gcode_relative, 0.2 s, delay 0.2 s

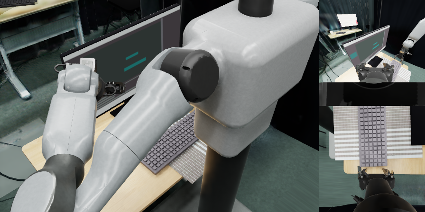R 313 -324 12, -1 7 -100, 100 2 -1, 81. L 386 160 400, 52 -59 -62, -74 -67 1, 89. Camera -330 579 1044, 55 -50 -67, -68 -74 -1

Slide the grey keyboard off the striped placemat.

T1 G91 G1 X0.5 Y-0.5 Z-2.0 A0.0 B0.0 C0.0 S80.5
